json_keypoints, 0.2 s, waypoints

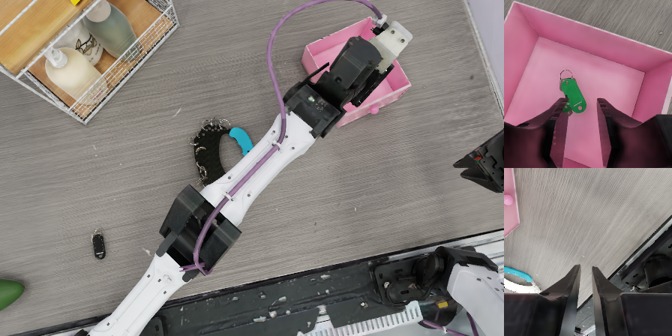R 175 -351 181, 21 -10 -97, -89 -43 -14, 16. L 409 -273 58, 47 -70 -55, -83 -55 -1, 29. Camera 141 5 764, 18 -4 -98, -22 -98 0
{"right": {"points": [150.3, -338.8, 297.7, 190.9, -343.1, 183.4, 159.1, -358.4, 178.3]}, "left": {"points": [353.2, -189.4, 123.6, 388.6, -286.5, 57.9, 429.6, -259.4, 58.3]}}

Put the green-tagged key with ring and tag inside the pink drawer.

{"right": {"points": [150.5, -338.9, 297.7, 191.4, -342.9, 183.5, 158.9, -358.7, 178.3]}, "left": {"points": [353.1, -189.8, 120.0, 388.2, -286.9, 53.9, 429.9, -259.1, 54.2]}}
